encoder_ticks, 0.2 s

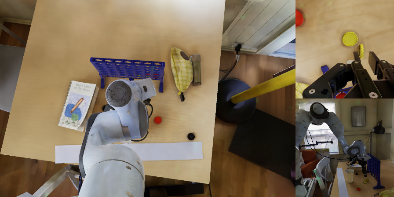R joints 32 29 -22 -126 8 161 37, 584 79 69, 16 -10 -98, 49 87 -1, 22. Camera 420 41 968, 16 -1 -99, -6 -100 0
2416,2374,1799,615,2135,3881,2464,22

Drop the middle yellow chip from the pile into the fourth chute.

2409,2397,1807,634,2131,3895,2462,21
